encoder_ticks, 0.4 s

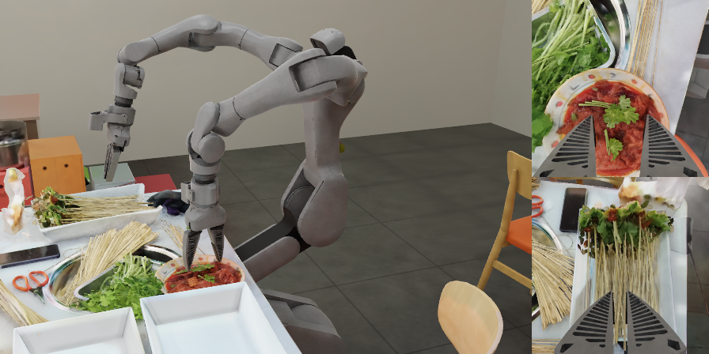R joints 31 -37 -131 -72 142 -56 -24, 382 -241 158, 27 5 -96, 17 -98 0, 20. L joints -41 58 144 -119 -61 51 -30, 174 261 70, 3 -8 -100, -95 -30 0, 84. Base. Camera 438 1677 831, -28 -90 -34, -96 30 0
2405,1627,562,1231,3663,1407,1771,20,1580,2707,3691,693,1355,2623,1707,84,0,0,2048

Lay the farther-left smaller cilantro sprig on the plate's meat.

2405,1627,562,1231,3663,1407,1771,22,1518,2726,3703,656,1355,2654,1676,85,0,0,2048
